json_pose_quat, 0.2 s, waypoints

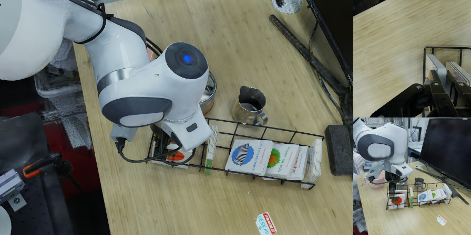R 436 11 105, -14 8 -99, 53 85 -1, 14. Camera 329 -344 957, 17 42 -89, 92 -38 0
{"arm": {"position": [0.436, 0.011, 0.105], "rotation": [0.078, -0.277, -0.958, -0.019], "gripper": 0.014}}

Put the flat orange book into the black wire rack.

{"arm": {"position": [0.442, 0.012, 0.096], "rotation": [0.065, -0.272, -0.960, -0.019], "gripper": 0.003}}
